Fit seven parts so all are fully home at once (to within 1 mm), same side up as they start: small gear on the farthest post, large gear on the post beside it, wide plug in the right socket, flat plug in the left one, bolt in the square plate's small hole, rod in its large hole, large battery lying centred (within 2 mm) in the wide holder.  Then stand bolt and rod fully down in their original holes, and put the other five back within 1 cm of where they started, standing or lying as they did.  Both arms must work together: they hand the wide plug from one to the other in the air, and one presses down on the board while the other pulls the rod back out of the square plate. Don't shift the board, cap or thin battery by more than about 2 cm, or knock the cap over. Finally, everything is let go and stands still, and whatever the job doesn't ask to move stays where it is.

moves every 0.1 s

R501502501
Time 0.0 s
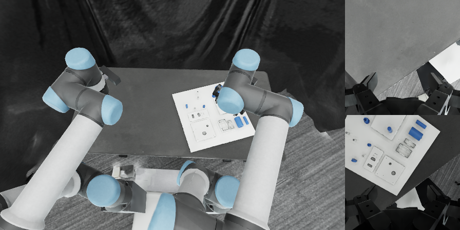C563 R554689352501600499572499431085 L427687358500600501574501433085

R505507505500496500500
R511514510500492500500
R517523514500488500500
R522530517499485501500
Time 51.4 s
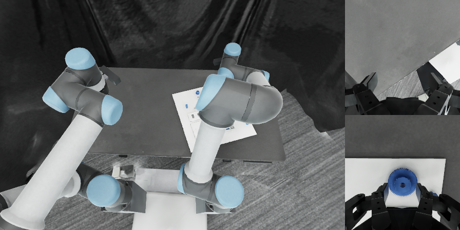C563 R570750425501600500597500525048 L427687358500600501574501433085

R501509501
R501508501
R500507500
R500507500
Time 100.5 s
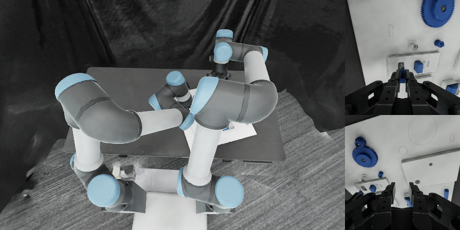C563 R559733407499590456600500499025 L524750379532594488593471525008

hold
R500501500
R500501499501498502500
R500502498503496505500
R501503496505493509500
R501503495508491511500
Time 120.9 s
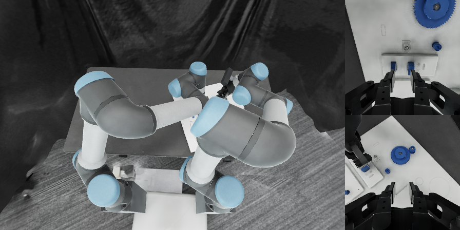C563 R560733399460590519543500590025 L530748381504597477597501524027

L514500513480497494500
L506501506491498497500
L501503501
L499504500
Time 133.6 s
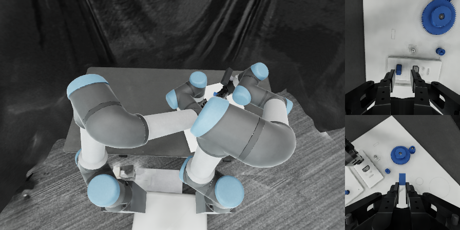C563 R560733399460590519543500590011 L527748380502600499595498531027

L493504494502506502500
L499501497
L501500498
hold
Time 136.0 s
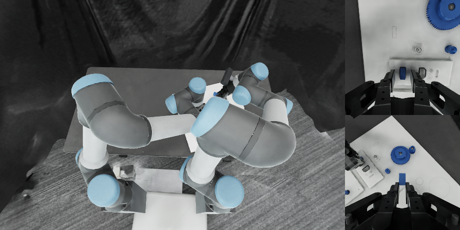C563 R560733399460590519543500590011 L525755379501600501597499526027

L500501500500500501473
L500500500500500500473
L500500500500500500474
L500500500500500500490
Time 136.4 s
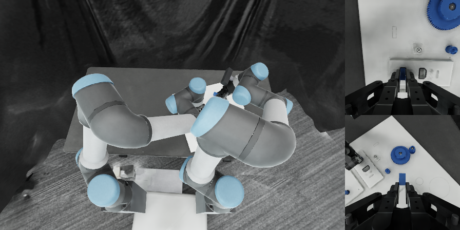C563 R560733399460590519543500590011 L525755379500600501597500526008

L501498501500500500491
L501497501500500500491
L501496501500500500491
L501495501
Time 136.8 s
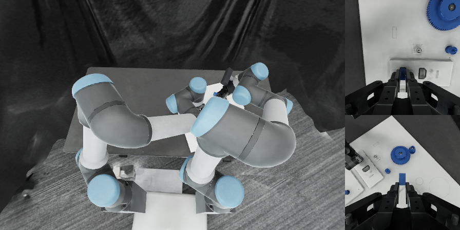C563 R560733399460590519543500590011 L525754379500600500597500526008

L501493501
L501492500
L501487500
L501483501
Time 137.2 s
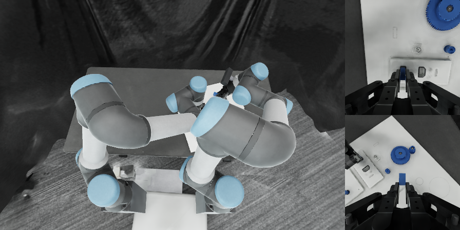C563 R560733399460590519543500590011 L525752379499600500597501526008

L502484501
L501489501
L501494500
L501495500
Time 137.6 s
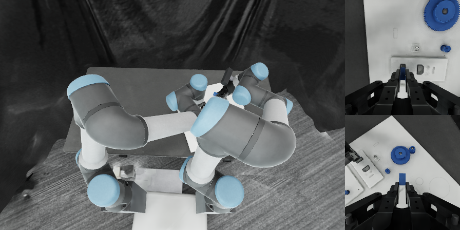C563 R560733399460590519543500590011 L525750379499600500597500526008

L501496501
L501496501
L501496501
L500498500
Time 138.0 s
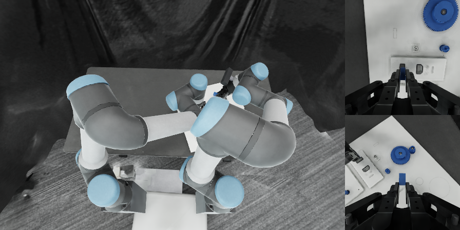C563 R560733399460590519543500590011 L526749379500600501597500526008

hold
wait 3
L493503518
L478511550
L470515563499501500491
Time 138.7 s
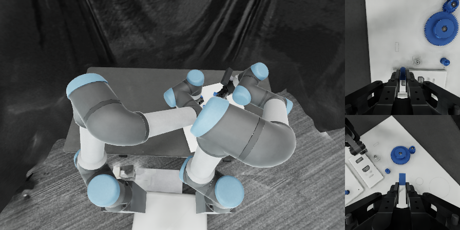C563 R560733399460590519543500590011 L521750389500600501597500526008

L478512541
L492505513
L499503500
L500503500
L499503499
L499503499
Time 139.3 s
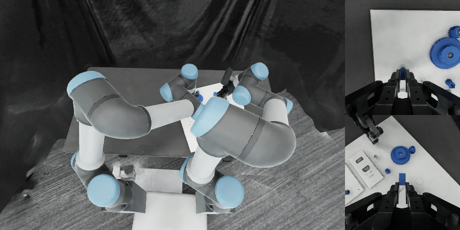C563 R560733399460590519543500590011 L517752396500600500597500525008

L500502500
L500502500
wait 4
L500503500
L500505500
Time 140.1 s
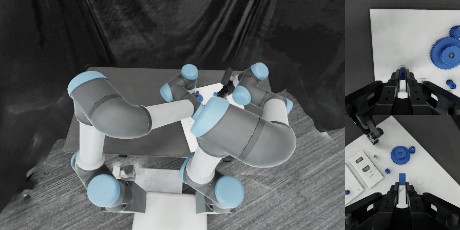C563 R560733399460590519543500590011 L517753396500600500597500525008

L500505500
L500504500
L500503500
L499503500
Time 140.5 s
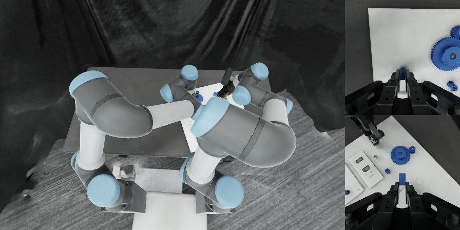C563 R560733399460590519543500590011 L517754396500600500597500525008

L499502500
hold
hold
hold
L500500500500500500514
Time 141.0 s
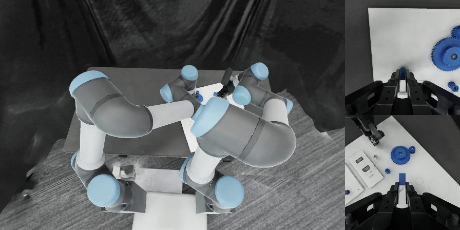C563 R560733399460590519543500590011 L517754396500600500597500525008

L500500500500500500514
L500500500500500500514
L500500500500500500505
hold
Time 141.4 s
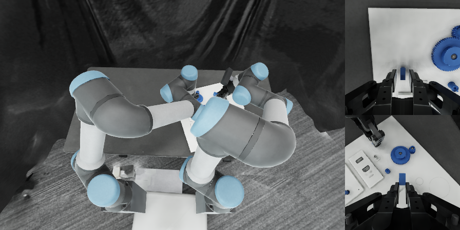C563 R560733399460590519543500590011 L517754396500600500597500525022

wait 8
L500497499
L500494499
L500488500
L501484500
L501480500
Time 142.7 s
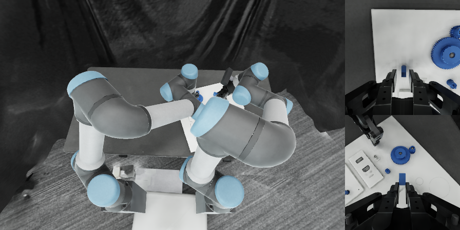C563 R560733399460590519543500590011 L517751395500600499597501525022

L501480500
L502485501
L502485501
L502483501
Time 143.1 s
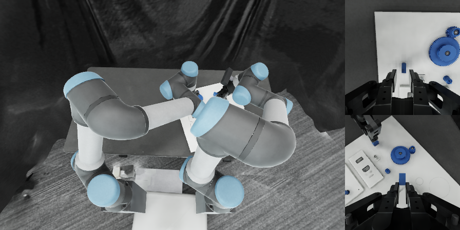C563 R560733399460590519543500590011 L517748395499600499597501525022

L501485500
L502490500
L501495500
L502495501
L502495500
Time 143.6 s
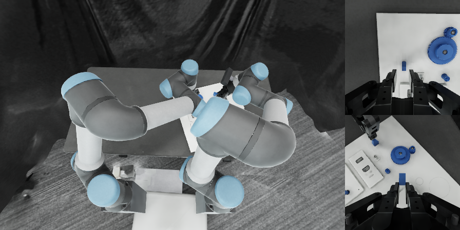C563 R560733399460590519543500590011 L517745395500600500597501525022

L502495500
L501497500
hold
hold
R502501501499502499490
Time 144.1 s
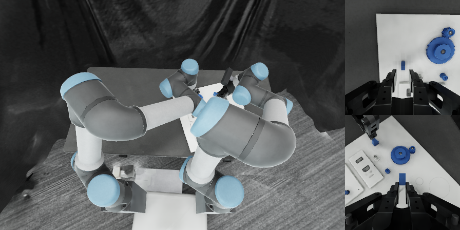C563 R560733399460590519543500590011 L517744396500600500597500525022

R508505505499506499490
R516511511498512498490
R525517517498518498490
R531521520497524498490
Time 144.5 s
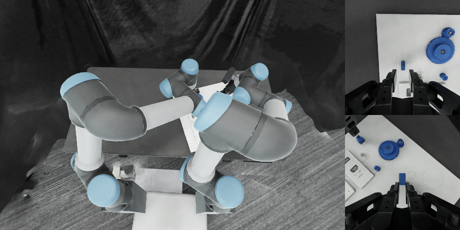C563 R566738403466591523558500582011 L517744396500600500597500525022

R536524523498528498490
R537525523499530499490
R538525522500530499490
R536523519501529500490
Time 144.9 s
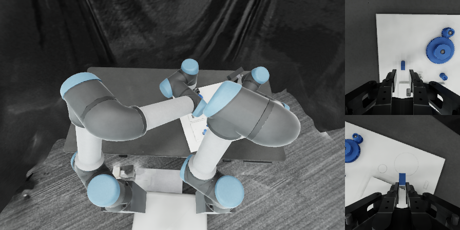C563 R579746412478592533583500555011 L517744396500600500597500525022

R533521516501527500490
R528518513501524501490
R522514510501519501490
R514509506501512501490
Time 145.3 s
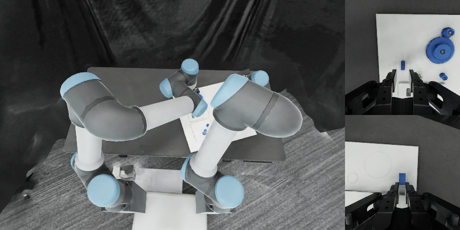C563 R588752417488591539595500530011 L517744396500600500597500525022

R507504503501505500490
R502501501
R501501500
hold
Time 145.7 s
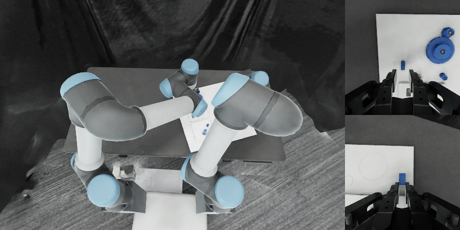C563 R589752417489591540596500527011 L517744396500600500597500525022

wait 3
R500503499498500500490
R500505499496500499490
R500505500497500499490
R500504501
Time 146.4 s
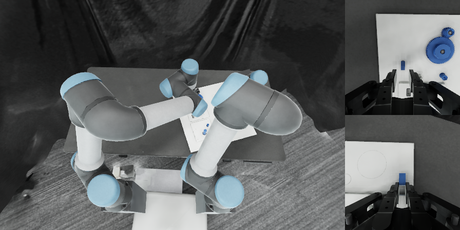C563 R589754417490592537596500527011 L517744396500600500597500525022

R500502501
R500502500
hold
hold
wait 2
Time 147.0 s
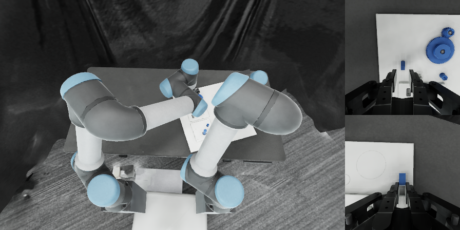C563 R589754417490592538596499527011 L517744396500600500597500525022

R499501499499500500514
R499501499499500500514
R499501499499500500514
hold
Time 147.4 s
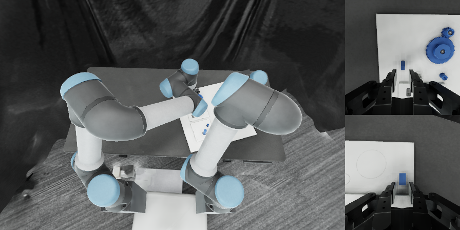C563 R589755417490592537596499527024 L517744396500600500597500525022

R500497500
R500494500
R500488501500500500509
R500483501501500500509
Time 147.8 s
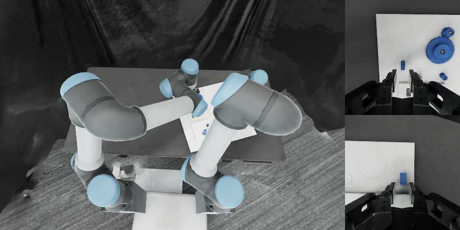C563 R589753417490593536596500527029 L517744396500600500597500525022

R501483502501500500508
R501486501
R501491501
R501493501
